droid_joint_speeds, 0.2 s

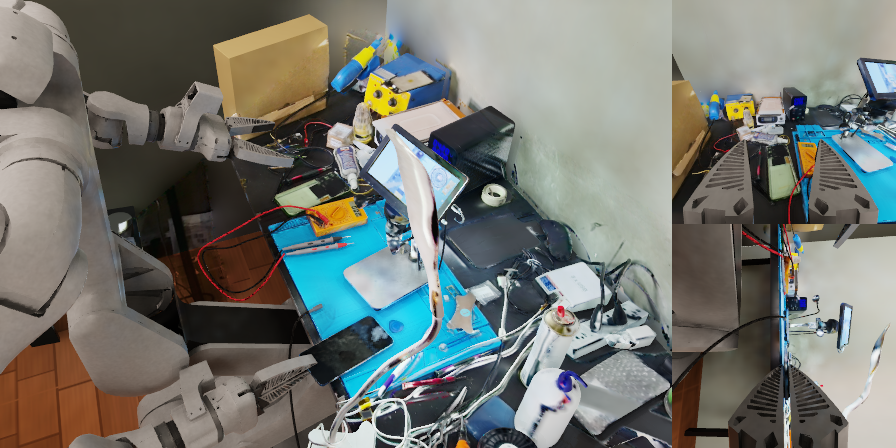R joints -138 -37 -28 -108 -69 -24 -48, 282 -151 10, 97 25 -3, 3 -1 100, 7. L joints 158 8 -12 -167 -17 27 7, 354 266 171, 92 2 -40, 3 -100 1, 119. Camera 142 -705 920, 23 67 -70, 95 -33 0

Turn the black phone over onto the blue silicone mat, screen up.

[0.06, 0.04, -0.01, 0.12, 0.01, 0.04, -0.06, 1.00, 0.00, 0.00, 0.00, 0.00, 0.00, 0.00, 0.00, 0.01]
